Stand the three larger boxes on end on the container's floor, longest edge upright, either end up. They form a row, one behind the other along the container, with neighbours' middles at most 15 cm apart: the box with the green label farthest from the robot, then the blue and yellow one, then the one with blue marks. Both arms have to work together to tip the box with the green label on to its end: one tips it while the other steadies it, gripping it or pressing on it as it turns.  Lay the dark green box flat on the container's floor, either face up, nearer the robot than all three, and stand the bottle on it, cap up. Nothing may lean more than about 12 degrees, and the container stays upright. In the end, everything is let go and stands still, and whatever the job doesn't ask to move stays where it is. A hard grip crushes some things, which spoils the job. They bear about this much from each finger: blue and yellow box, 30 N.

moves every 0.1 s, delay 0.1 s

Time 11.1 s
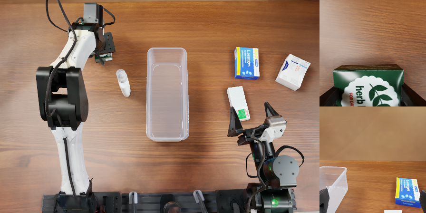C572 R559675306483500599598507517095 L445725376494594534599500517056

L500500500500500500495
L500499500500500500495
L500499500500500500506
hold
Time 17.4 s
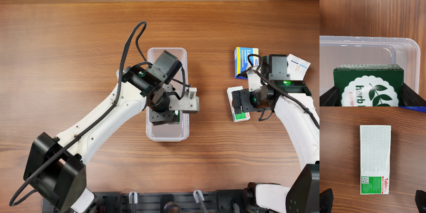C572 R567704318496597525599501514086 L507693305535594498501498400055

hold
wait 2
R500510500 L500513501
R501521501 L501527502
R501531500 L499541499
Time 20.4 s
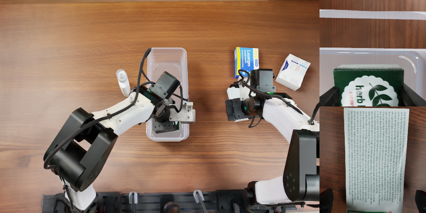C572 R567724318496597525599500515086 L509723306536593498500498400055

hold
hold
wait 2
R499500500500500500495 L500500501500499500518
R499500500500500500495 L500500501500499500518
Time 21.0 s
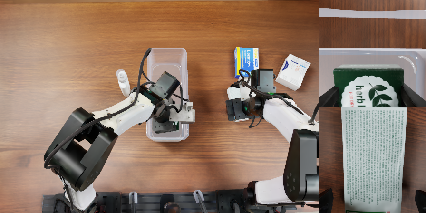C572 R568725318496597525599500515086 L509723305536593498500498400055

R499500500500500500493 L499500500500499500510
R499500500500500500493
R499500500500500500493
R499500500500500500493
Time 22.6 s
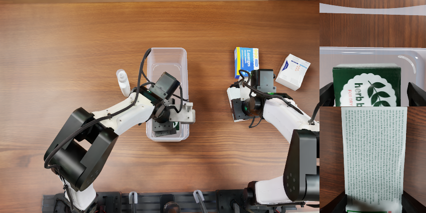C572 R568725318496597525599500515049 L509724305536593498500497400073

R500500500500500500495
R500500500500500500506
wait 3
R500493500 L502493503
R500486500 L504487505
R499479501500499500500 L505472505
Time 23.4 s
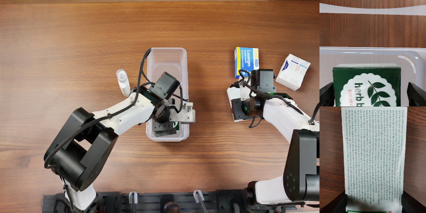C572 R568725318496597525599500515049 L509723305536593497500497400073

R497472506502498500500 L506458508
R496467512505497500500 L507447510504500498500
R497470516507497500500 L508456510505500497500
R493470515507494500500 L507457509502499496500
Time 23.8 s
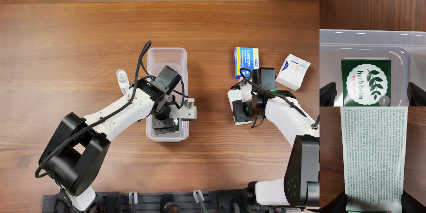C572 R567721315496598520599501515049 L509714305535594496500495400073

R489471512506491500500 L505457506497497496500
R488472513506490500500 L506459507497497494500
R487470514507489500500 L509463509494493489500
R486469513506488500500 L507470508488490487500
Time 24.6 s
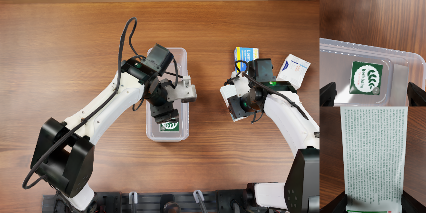C572 R561711316492598518594502533049 L510697308549586488514478403073

R482465511507485501500 L509489503477487484500
R482465511507485501500 L509488503477487484500
R482464510506485501500 L509487504477487484495
R482464510506485501500 L509487504477487483495
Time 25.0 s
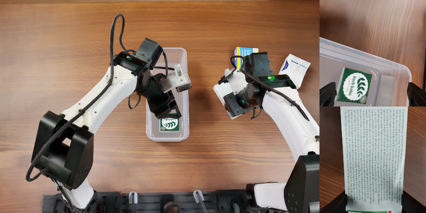C572 R556705316489598517589502545049 L511694309563575480523457413072

R482465510507485501500 L509487504477487483500
R481466509507485502500 L508488504477487483500
R481466508506485502500 L507491502475487484500
R481466508506485502500 L505493501474487485500
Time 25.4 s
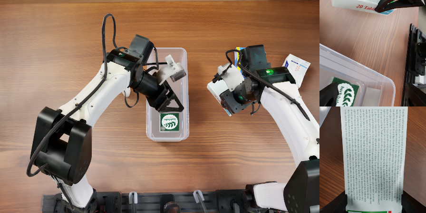C572 R551698317486598516582502557049 L512690312576560478526439425068

R481466508505485502500 L505494501474487485500
R481468507504485501500 L504493502473487484500
R479470506504485501500 L503491501472487485500
R477472504504485501500 L502488500472487485500
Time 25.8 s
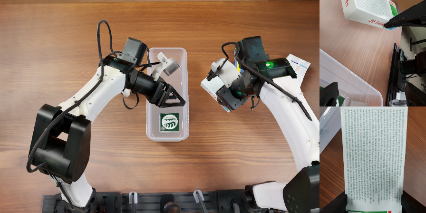C572 R546690318483597515574502568049 L514689314587544480526423442068

R475475501504486502500 L502486499471487485500
R473477499503488502500 L500482498470488485500
R473481496503491502500 L499480497468488485495
R474484495503493502500 L498482496466489486495
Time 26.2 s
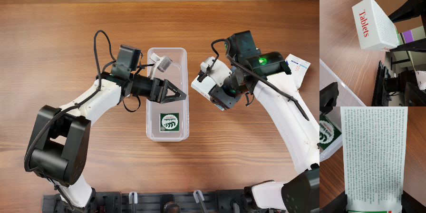C572 R539685316481597514564502577049 L516687317596525488517412457067

R475487493502496501500 L497487494461490488500
R477487493 L497492496458491490500
R484487496503501501500 L497499497462494495500
R487488497503502501500 L499506500465495498500
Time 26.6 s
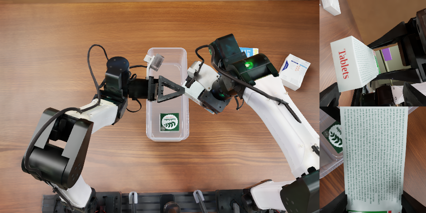C572 R532684313480597512559502581049 L515680317600505496504404474064

R487489497503502501500 L500507502475496498500
R487489497503502501500 L501507504481496498500
R488489497504501501500 L502507504485496498500
R490489498504501501500 L502507504488497499500
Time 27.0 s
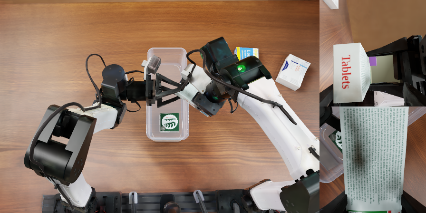C572 R528684311480597512560503580049 L515679316600501499501400494064

R491489498504501501500 L502508504491498500500
R491489498504501501500 L502509503494498501500
R493489499504501501500 L502509503496499501500
R495489500504501501500 L502509503497499501500
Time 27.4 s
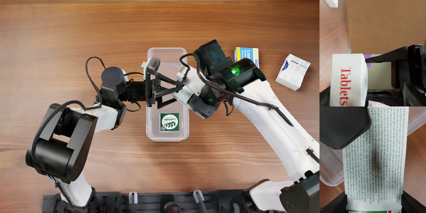C572 R525684310480597512560503580049 L514679316600500500500400500064

R497489500504501501500 L502507502
R497489501504501501500 L502503502499499501495
R498489501504501501500 L502501501500500500495
R499489502504501501500 L502500500500500500493
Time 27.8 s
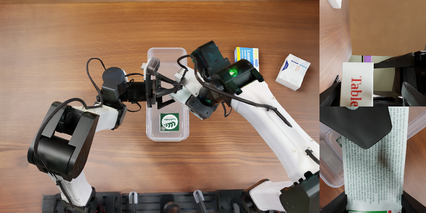C572 R524684309480597511560503580049 L515681317600501502501400503060

R499489502504500501500 L501500500501500500493
R499489502504500501500 L501499500501500500493
R499490502504500501500 L500499500501500500493
R499491502503500501500 L500498500501500500493
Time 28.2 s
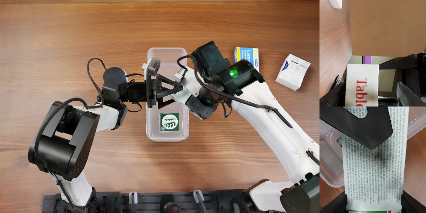C572 R524683309480597512560502580049 L515681317600501502501400504050

R499494503 L500498500501500500493
R499496503 L500498500501500500493
R499498502 L500499500501500500493
L500499500501500500493
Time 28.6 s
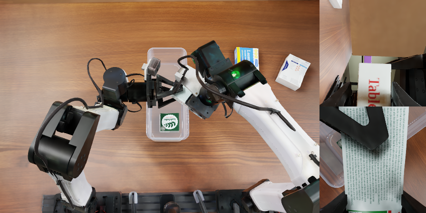C572 R524682310479597514560501580049 L515681317600501502501400504040

L500498500501500500493
L500498500501501500493
L500499500500501500493
L500499500500500500493
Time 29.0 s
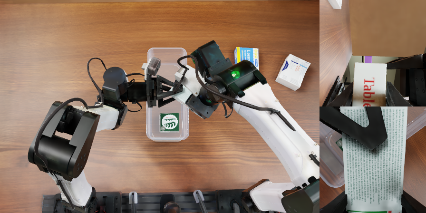C572 R524682310480597515560500580049 L515681317600501502501400503029

L500499500500500500493
L499499500500500500495
L499499500500500500495
L500499500500500500506
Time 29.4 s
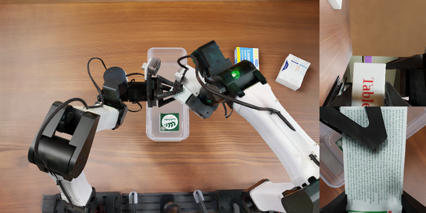C572 R524682310480597515560500580049 L515681317600501502501400503028

hold
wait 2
R498497501504501503500 L499496502503501503500
R497495503507502506500 L498492503507502505500
R496492504513504510500 L497486505514504508500
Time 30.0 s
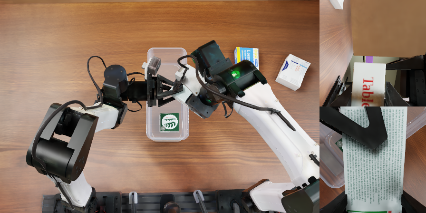C572 R524681310479596516561500579049 L515681318600503502503400503028

R497492503516505512500 L498483503519507510500
R497491503517505513500 L499481503523509511500
R497492503518505512500 L500481504526509510500
R498494504518505511500 L501483504528509510500
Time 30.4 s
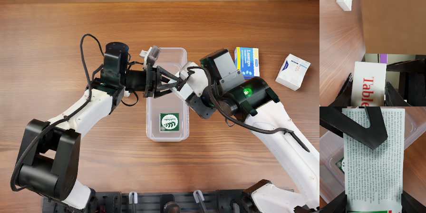C572 R521677313465587534567497575049 L513675321598518498518402492028

R498494504517505511500 L501484503528510510500
R498494504517505510500 L501483503528511511500
R499495505517506510500 L502485504528511511500
R500497506517507510500 L504488504527512511500
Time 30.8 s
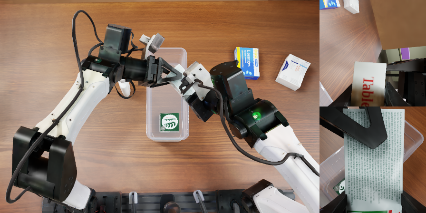C572 R519673315454571553571493570049 L512667323594534497532410471028

R501501505515508510500 L506492504525512512500
R502502505514509511500 L508494504524513512500
R502502505513510511500 L508494504524512513500
R502502506513510512500 L508495504523512513500
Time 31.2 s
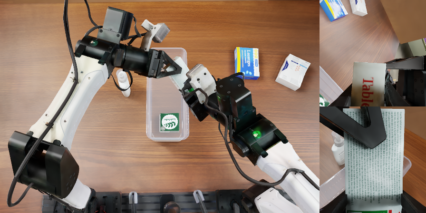C572 R516668319448549570575488565049 L511660324588548499541424449028

R502502506513510512500 L508496504522512514500
R502503506512510513500 L509497504522513514500
R502503506512510513500 L509498504521513514500
R501503506511510513500 L508499504520513515500
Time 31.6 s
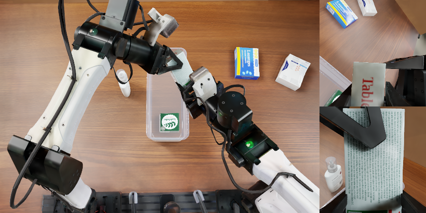C572 R514664322447525581581487557049 L510654326579560505547444431028

R500504507511509513500 L507500504519512516500
R500505507510509513500 L508502504519512516500
R501506507510508513500 L508503504518512516500
R501506507510508513500 L508504504517512517500
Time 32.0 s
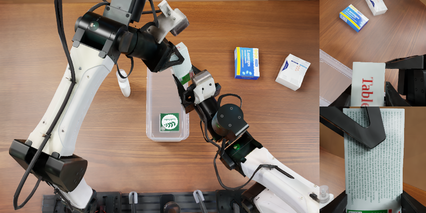C572 R512659325451499587587490548049 L510648327570570514548469418028

R500506507510508513500 L507505504517511517500
R501508506508507511500 L507507504514510515500
R501509505505506509500 L506509503511509514500
R503512503501504504500 L507512503506508510500
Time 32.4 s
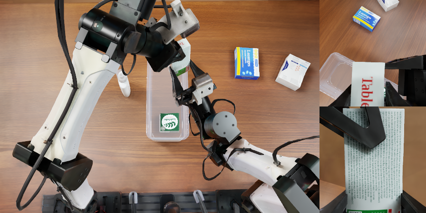C572 R511655328459475588591496542049 L510644328560576524545492411028

R504513501498503501500 L506514503503507507500
R504511501497503500500 L506513503501505504500
R504510500497502500500 L506511502500505503500
R504509500497502500500 L506511501500504503500
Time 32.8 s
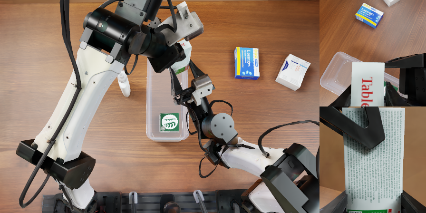C572 R511656328461473588592498540049 L511645328557578525543498410028

R504509500497502500500 L506511502500504503500
R503508499 L505510501499503502500
R502507499 L504510501499503502500
R501505498 L503507500
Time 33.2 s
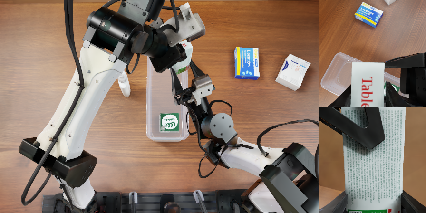C572 R511657329463474589592498538049 L512646328556579524541499409028

R500503498 L501505500
R499501498 L500503500
R499500498
R499500498
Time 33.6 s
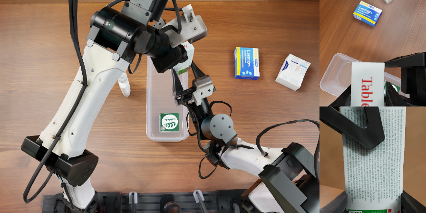C572 R512658329464475590593499537049 L512647328556580523539499408028

R499500498
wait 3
R499498499
R499498500
R499497500
R499498500
R499497500
R499498500
R499497500
R499498500501499500540
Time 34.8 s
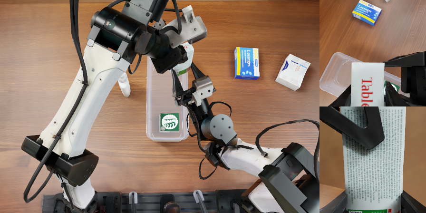C572 R512659329464476590593499537048 L512648328555580523539499408028

R499498500501499500540
R500501501500500499526 L500495502
R502502502499502499507 L501493502
R503502503 L501493502
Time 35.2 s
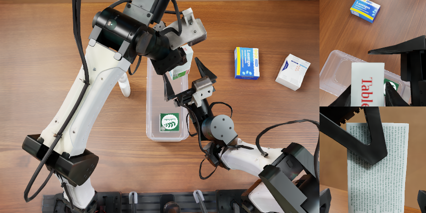C572 R511658328461474588592499540092 L512649328554581521538498408028

R503502503 L500493502
R503501502 L500493502
R502501502 L501493502
R502500502 L500493502
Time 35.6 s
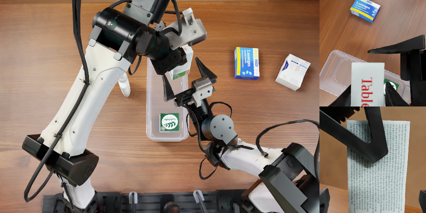C572 R511658328461474588592499540093 L512649328554581521538498408028

R502500501 L500495502
L500497501
L500498501
L500498501
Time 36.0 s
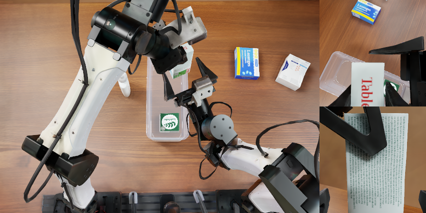C572 R511658328462475589592499539093 L512648328555581522539499408028

hold
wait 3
R505503487 L498506505500502500500
R510508475 L496512510500505499500
R521519471494501499500 L494522516500509500500
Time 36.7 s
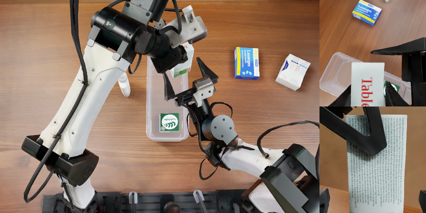C572 R512657327463473589592499539093 L512647329556580523539499408028

R528529475488502497500 L491534520499513501500
R524524484490502498500 L494534515498512502500
R526521499486503500500 L495536514498514501500
R528530513479505498500 L495535516499516500500
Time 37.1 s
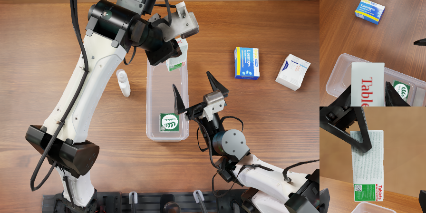C572 R519662320464483592593498537093 L509653335558579520532500405028

R533526517478505500500 L492539520500518500500
R529516519480504503500 L491541523500518500500
R526511520480502504500 L491536521501519499500
R523511520480502504500 L492531520502520498500
